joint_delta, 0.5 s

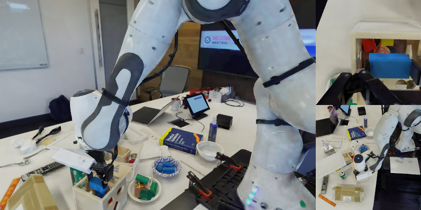R joints 46 33 -6 -124 3 154 104, 427 352 154, -1 -3 -100, 91 40 -2, 60. Camera -100 555 651, 69 -64 -34, -67 -74 3

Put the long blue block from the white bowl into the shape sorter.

R481567515528515551491465
